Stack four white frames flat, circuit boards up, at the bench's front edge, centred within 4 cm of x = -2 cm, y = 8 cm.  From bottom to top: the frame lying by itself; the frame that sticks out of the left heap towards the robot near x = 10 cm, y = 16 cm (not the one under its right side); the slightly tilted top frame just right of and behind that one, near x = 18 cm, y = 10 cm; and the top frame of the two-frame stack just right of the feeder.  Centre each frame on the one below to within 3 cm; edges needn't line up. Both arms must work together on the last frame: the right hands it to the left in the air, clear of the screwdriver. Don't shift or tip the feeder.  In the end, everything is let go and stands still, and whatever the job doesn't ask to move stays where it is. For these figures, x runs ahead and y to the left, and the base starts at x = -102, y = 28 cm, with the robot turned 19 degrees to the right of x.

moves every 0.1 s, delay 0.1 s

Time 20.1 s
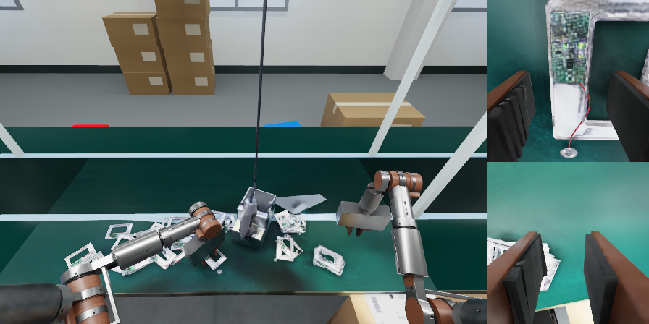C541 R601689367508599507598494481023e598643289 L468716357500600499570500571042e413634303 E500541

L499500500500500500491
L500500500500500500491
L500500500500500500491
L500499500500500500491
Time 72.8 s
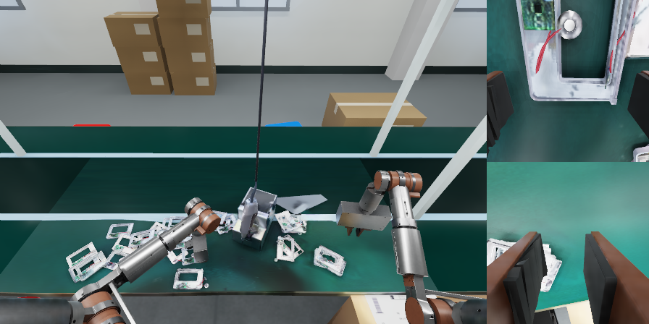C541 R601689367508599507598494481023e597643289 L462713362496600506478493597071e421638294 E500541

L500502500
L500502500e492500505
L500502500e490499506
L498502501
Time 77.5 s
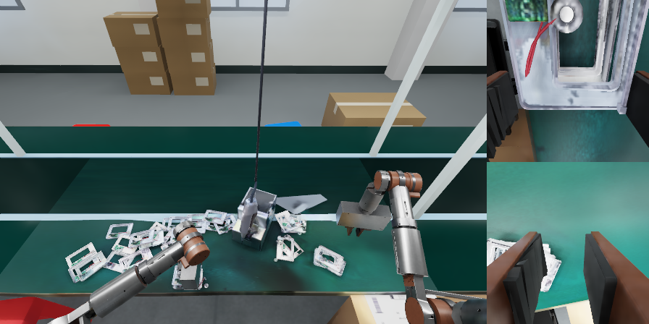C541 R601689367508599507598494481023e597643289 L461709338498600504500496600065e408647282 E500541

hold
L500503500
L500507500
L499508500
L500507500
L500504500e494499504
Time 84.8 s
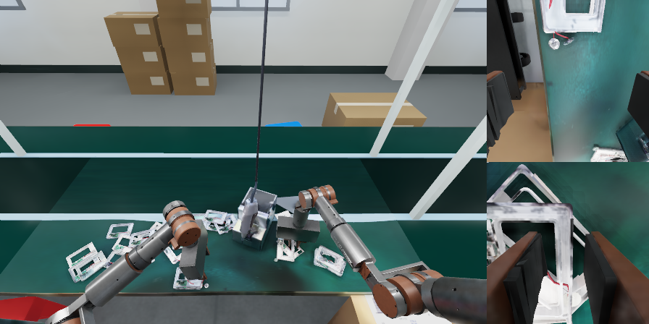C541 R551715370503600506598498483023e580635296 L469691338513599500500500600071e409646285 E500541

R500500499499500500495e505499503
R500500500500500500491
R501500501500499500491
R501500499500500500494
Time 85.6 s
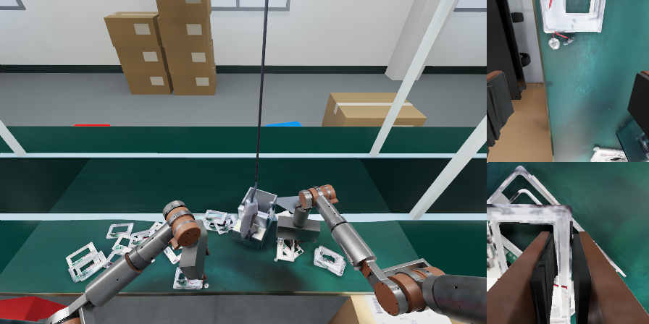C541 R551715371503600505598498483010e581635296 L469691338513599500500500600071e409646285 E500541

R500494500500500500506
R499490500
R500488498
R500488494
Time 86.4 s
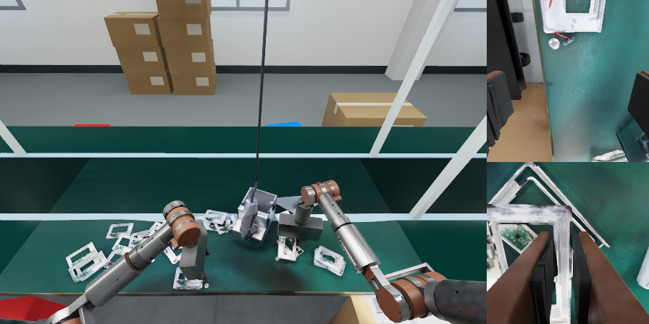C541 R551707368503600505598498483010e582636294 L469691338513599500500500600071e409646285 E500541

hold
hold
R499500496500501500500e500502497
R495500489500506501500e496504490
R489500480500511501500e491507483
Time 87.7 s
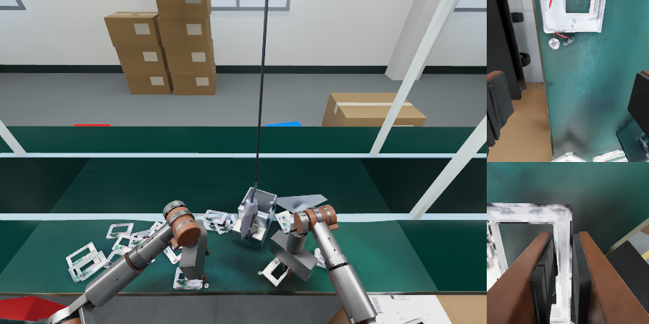C541 R540705339502600501569500427010e570643269 L469691338513599500500500600071e409646285 E500541

R497497486499508501500e494499488
R499499495499503500500e498499496
hold
hold
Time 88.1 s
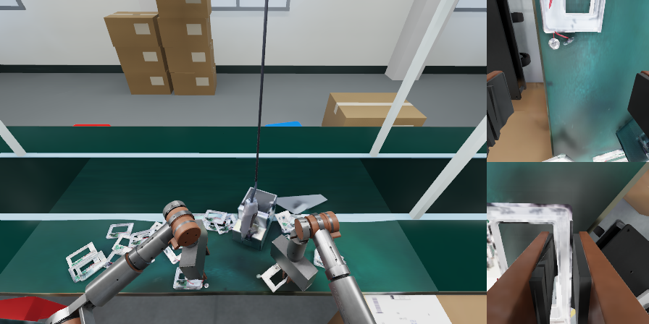C541 R538704333501600500560499420010e568643263 L469691338513599500500500600071e409646285 E500541

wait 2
R497499500500501501500e500499500
R489499502501502502500e499498502
R480499504501504502500e497497506
R471499505501506504500e495495510
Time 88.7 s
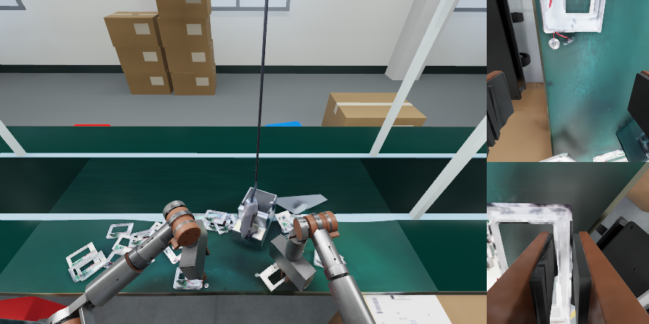C541 R536704334500600500558500418010e567643264 L469691338513599500500500600071e409646285 E500541

R464499506501507505500e494494512
R459498504500509505500e493492514
R456497503499510505500e492491516
R455497502499511505500e492490517
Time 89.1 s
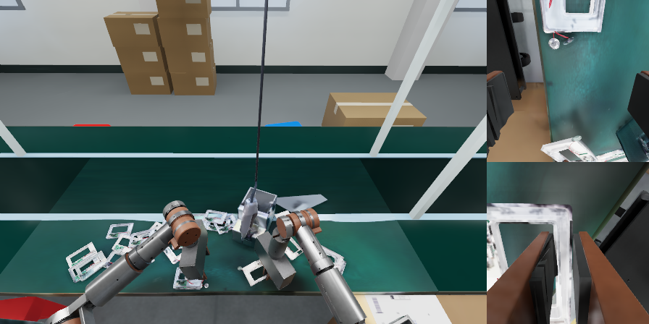C541 R520704336492600501546505411010e565640269 L469691338513599500500500600071e409646285 E500541

R455497500499512505500e492489516
R457497498498512505500e492489516
R460498496497512504500e492488516
R463499495497512503500e492488515
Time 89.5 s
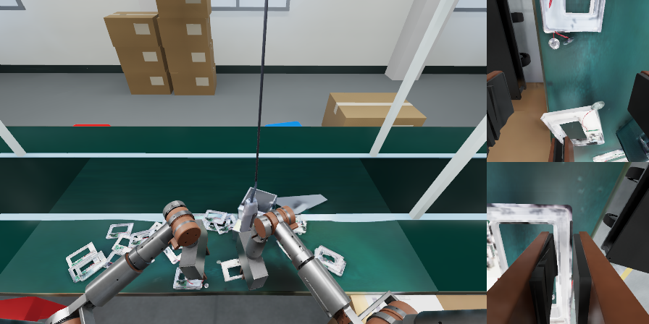C541 R500703336485599501527505404010e561636276 L469691338513599500500500600071e409646285 E500541

R469499495498512503500e493489513
R474499495497511502500e494490512
R480500496497510501500e494489512
R484499497498508501500e496492509
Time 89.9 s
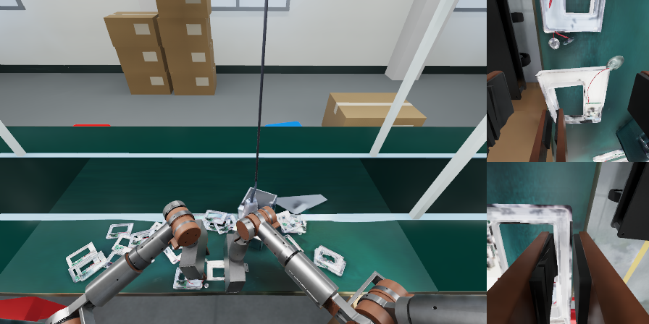C541 R487703333481598500509501400010e559631282 L469691338513599500500500600071e409646285 E500541

R489500497499506500500e497494506
R494500499499504500500e498496503
Re499498501
hold
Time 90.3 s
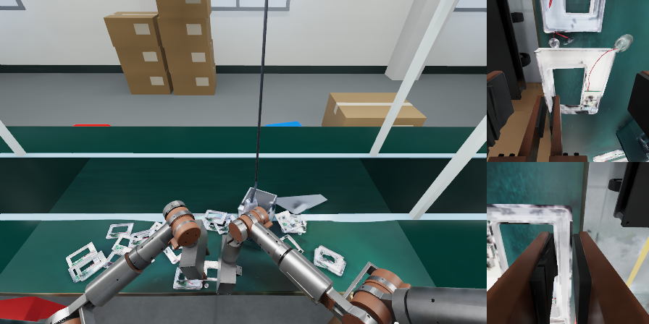C541 R483703332480598499501499400010e557629284 L469691338513599500500500600071e409646285 E500541

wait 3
L499502501
L499504501500500499500
L499504501
L499504501e491499504
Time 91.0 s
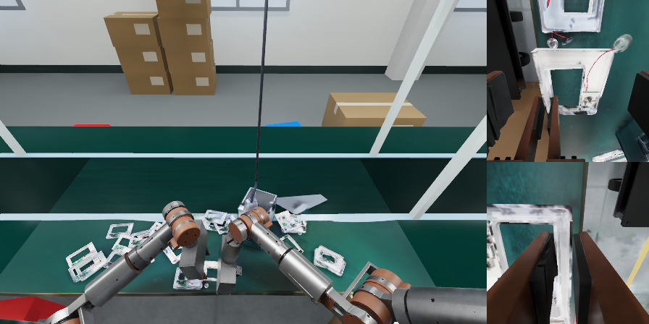C541 R483703332480598499501499400010e557629284 L469692339514599500500500600071e409646285 E500541

L499504500500500499500e490499505
L497503501
L499502500
L499502500
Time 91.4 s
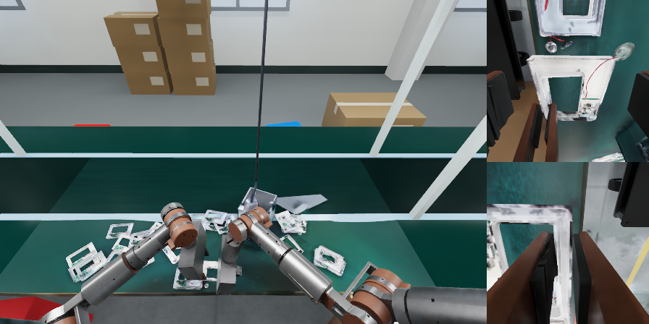C541 R483703332480598499501499400010e557629284 L468694339515599500500500600071e406646286 E500541

L499502501500500499500
L500502501
L500502500
L500502500
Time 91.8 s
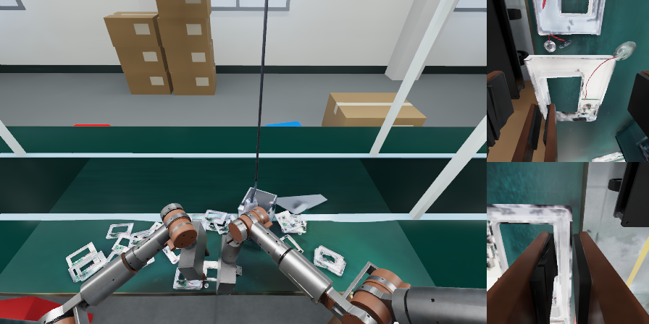C541 R483703332480598499501499400010e557629284 L469695339516599500500500600071e405646286 E500541

L500502500
L500502499
L500502499
L500502500e497498504
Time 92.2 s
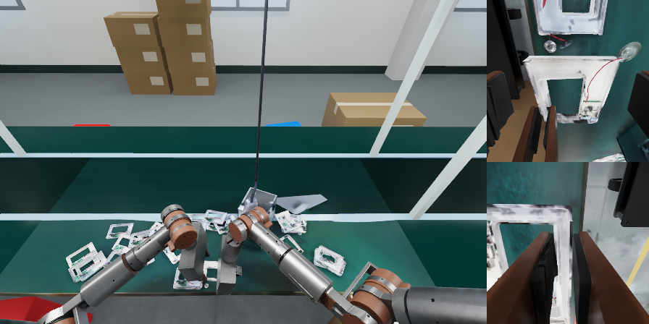C541 R483703332480598499501499400010e557629284 L469696339516599500500500600071e405646286 E500541

L500502500e497498504
L500502501
hold
hold
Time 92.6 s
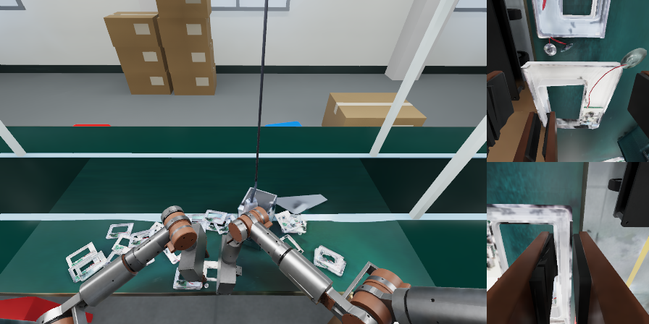C541 R483703332480598499501499400010e557629284 L468697339516599500500500600071e404646286 E500541

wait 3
L501500500
L501501500
L501502500
hold
L501501500
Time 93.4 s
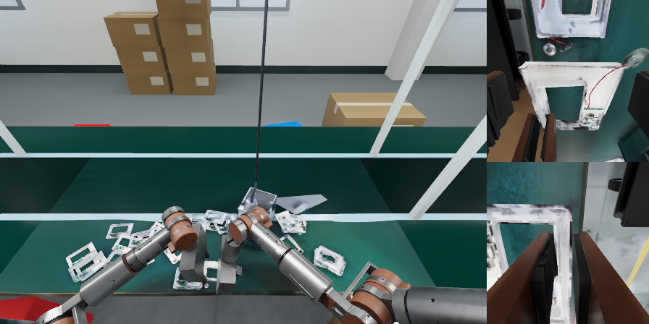C541 R483703332480598499501499400010e557629284 L468698339516599500500500600071e404646286 E500541

L501502500
L500502500
L500502500
L501502500
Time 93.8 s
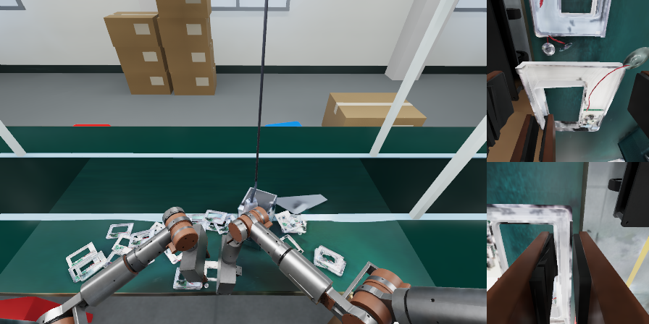C541 R483703332480598499501499400010e557629284 L469699339516599500500500600071e404646286 E500541

L501502500
hold
L500501500
L500502500
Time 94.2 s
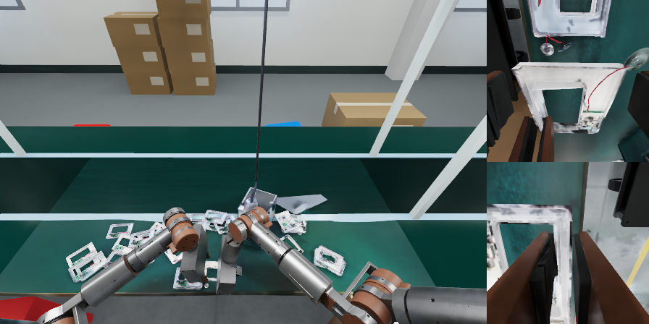C541 R483703332480598499501499400010e557629284 L469699339516599500500500600071e404646286 E500541

hold
L500500500500501501495
L501500500500501501495
L501499501500500500491
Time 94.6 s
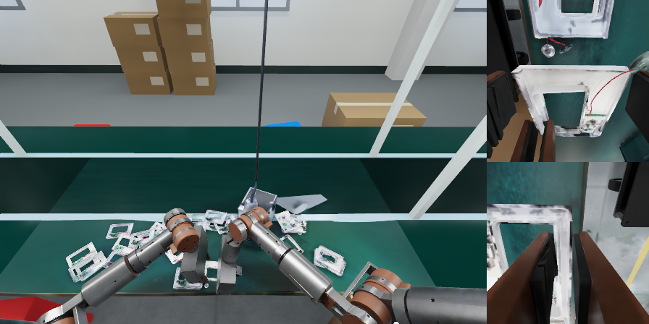C541 R483703332480598499501499400010e557629284 L469700339516599500500500600067e404646286 E500541

L500500500500500500491
L500500500500500500491
L500500500500500500495
L500500500500500500495
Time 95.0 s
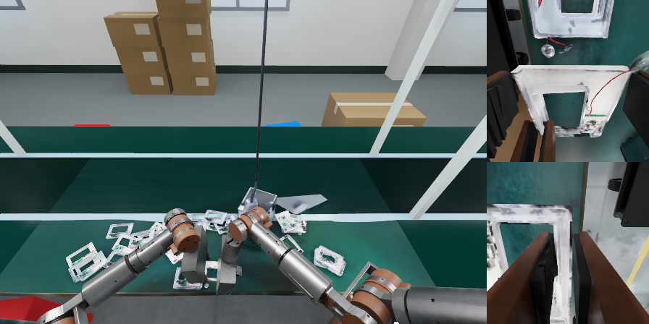C541 R483703332480598499501499400010e557629284 L469700339515599500500500600064e404646286 E500541

L500499500500500500495
L500499500500500500506
hold
hold
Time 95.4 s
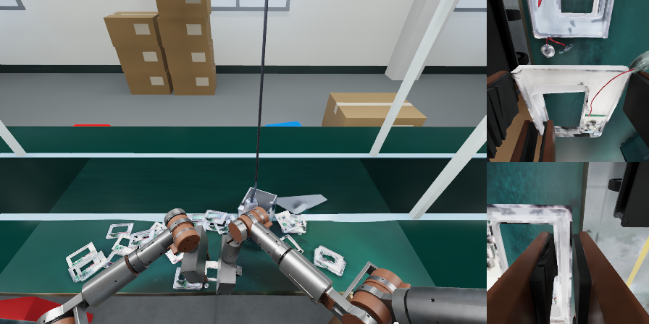C541 R483703332480598499501499400010e557629284 L469700339515599500500500600065e404646286 E500541

R500499500500500500514
R500499500500500500513
hold
hold
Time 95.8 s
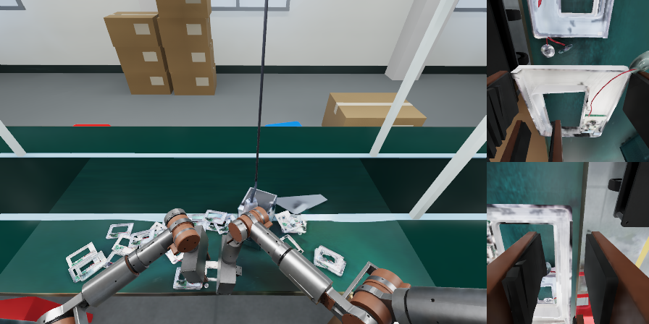C541 R483703332480598499501499400023e557629284 L469700339515599500500500600065e404646286 E500541

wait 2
R501494500
R503489500
R503487501
R502486501e512500513
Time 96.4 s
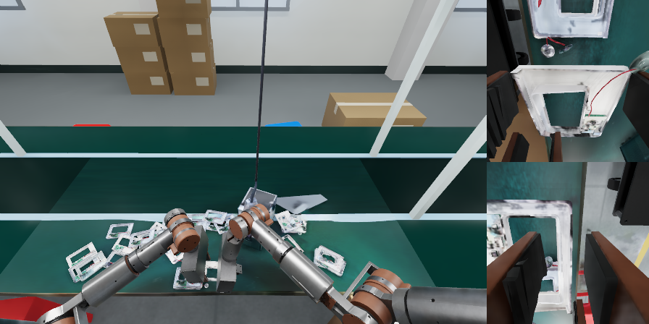C541 R483700332480598499501499400023e558629284 L469700339515599500500500600065e404646286 E500541

R502487500e514500516
R504487502
R502492502
R500498501
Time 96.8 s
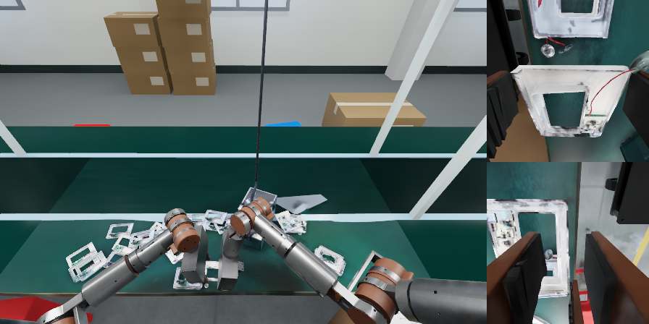C541 R484695332480598499501499400023e561629288 L469700339515599500500500600065e404646286 E500541

hold
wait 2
L485509498499500495500e483505491
L452521496499500485500e444514470
L423520497503500481500e417512454
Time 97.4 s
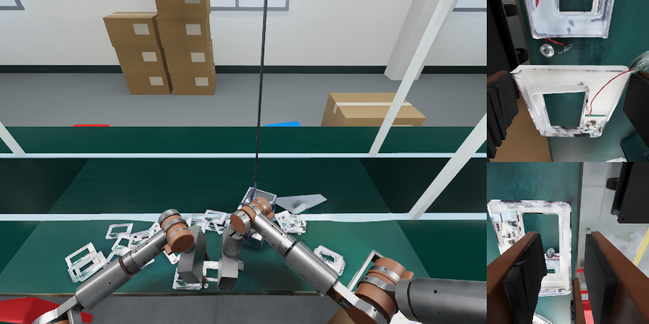C541 R484695332480598499501499400023e561629288 L465702339524597499502500600065e399647283 E500541

L429510499505499487500e431505460
L465504500503499497500e470499483
L492501499
hold
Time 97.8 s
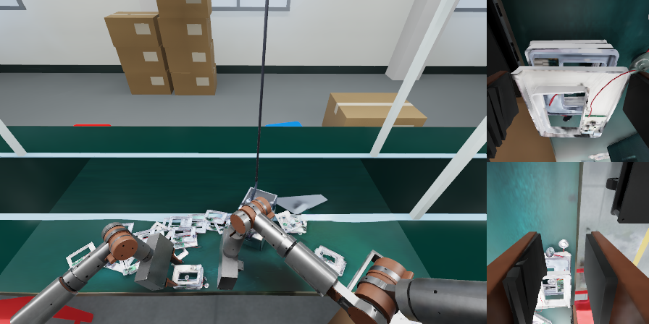C541 R484695332480598499501499400023e561629288 L443707338538593503501496600065e376650270 E500541

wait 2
L500503500
L500506500
L499507500
L499507500
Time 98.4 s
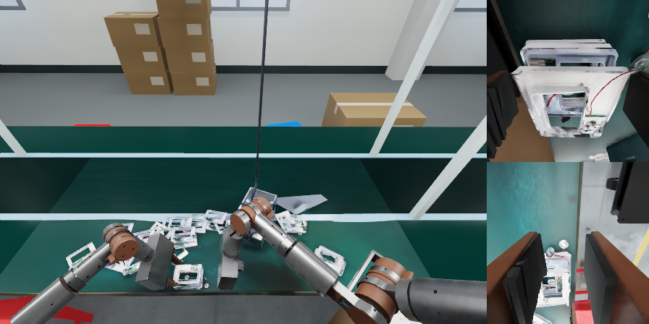C541 R484695332480598499501499400023e561629288 L444708339538593504500496600065e376650270 E500541

L500506500
L500504500
L500502500500500500514
L500501499500500500507
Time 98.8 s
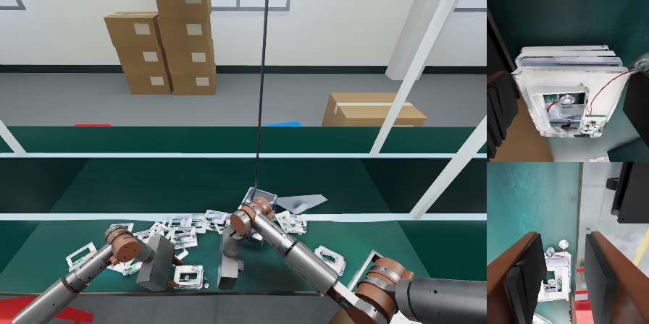C541 R484695332480598499501499400023e561629288 L444710339538593504500496600066e376650270 E500541

hold
hold
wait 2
L498494500
L495488500
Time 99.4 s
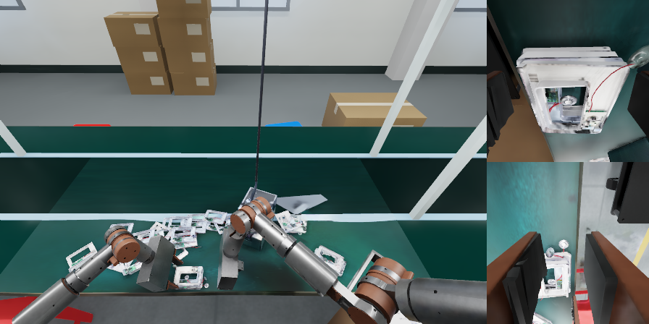C541 R484695332480598499501499400023e561629288 L444710339538593504501496600071e376650270 E500541

L497491500
L497492500
L495489500
L497492500
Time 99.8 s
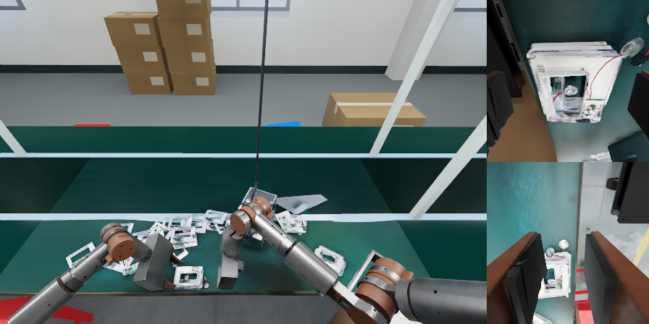C541 R484695332480598499501499400023e561629288 L442706338538593503501496600071e375650270 E500541

L497492500
L496488500
L497492500
L497492500
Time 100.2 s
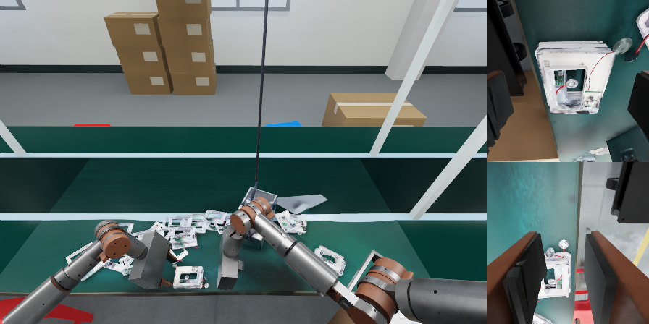C541 R484695332480598499501499400023e561629288 L441702338538593503501496600071e374650270 E500541

L495488500
L497492500
L499498500
hold
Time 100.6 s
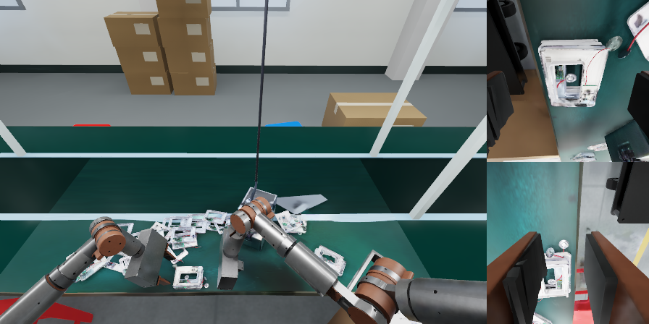C541 R484695332480598499501499400023e561629288 L439699338538593503501496600071e373649271 E500541

hold
hold
hold
hold
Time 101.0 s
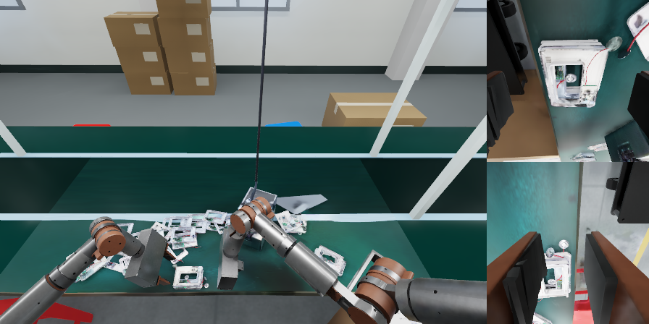C541 R484695332480598499501499400023e561629288 L439699338538593503501496600071e373649271 E500541

hold
hold
hold
hold
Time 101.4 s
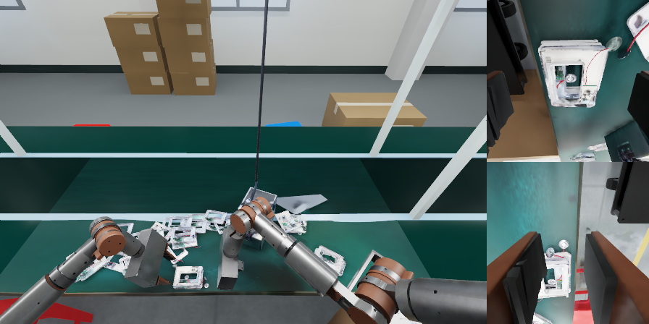C541 R484695332480598499501499400023e561629288 L439699338538593503501496600071e373649271 E500541

hold
hold
hold
hold
